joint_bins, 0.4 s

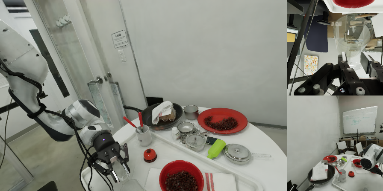R joints 21 22 -5 -137 -60 99 159, 383 -120 207, -16 -94 -29, 99 -16 -3, 27. Camera 297 -453 578, 55 74 -38, 72 -65 -24

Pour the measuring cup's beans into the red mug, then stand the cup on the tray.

115 95 122 130 146 164 82 0
